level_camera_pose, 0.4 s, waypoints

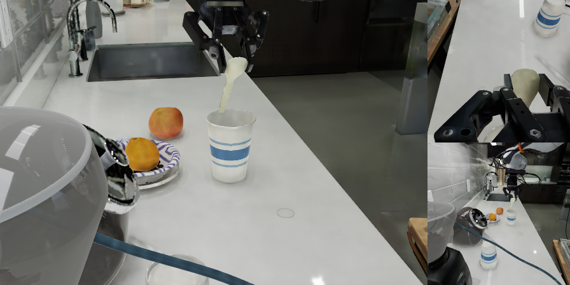R 33 183 697, 16 66 -74, -97 -2 -23, 37. Camera 413, 0 41 91, 100 0 0
R508546424516566426403498477037

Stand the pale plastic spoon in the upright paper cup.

R508561434521542412403500477000
